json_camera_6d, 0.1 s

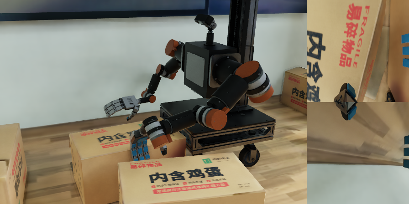R -253 110 2432, -43 61 66, 90 35 26, 141, tips -101 -34 150, -164 -200 127, -134 -218 125, -105 -236 123. L 10 273 1552, 37 91 -19, -67 41 62, 142, tips -105 36 147, -156 203 128, -126 219 128, -93 233 128. Camera 1111, 0 -94 -34
{"right": {"position": [-0.253, 0.110, 2.432], "rotation": [0.077, -0.707, 0.703, 0.899, 0.355, 0.257], "gripper": 0.141, "thumb": [-0.101, -0.034, 0.150], "index": [-0.164, -0.200, 0.127], "middle": [-0.134, -0.218, 0.125], "ring": [-0.105, -0.236, 0.123]}, "left": {"position": [0.010, 0.273, 1.552], "rotation": [-0.641, 0.101, -0.761, -0.672, 0.406, 0.620], "gripper": 0.142, "thumb": [-0.105, 0.036, 0.147], "index": [-0.156, 0.203, 0.128], "middle": [-0.126, 0.219, 0.128], "ring": [-0.093, 0.233, 0.128]}}

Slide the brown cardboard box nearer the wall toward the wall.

{"right": {"position": [-0.254, 0.111, 2.432], "rotation": [0.077, -0.705, 0.705, 0.899, 0.355, 0.257], "gripper": 0.141, "thumb": [-0.102, -0.034, 0.150], "index": [-0.164, -0.201, 0.127], "middle": [-0.135, -0.219, 0.125], "ring": [-0.105, -0.236, 0.124]}, "left": {"position": [-0.001, 0.265, 1.577], "rotation": [-0.640, 0.098, -0.762, -0.678, 0.396, 0.619], "gripper": 0.144, "thumb": [-0.105, 0.036, 0.147], "index": [-0.156, 0.203, 0.128], "middle": [-0.125, 0.219, 0.128], "ring": [-0.093, 0.233, 0.128]}}
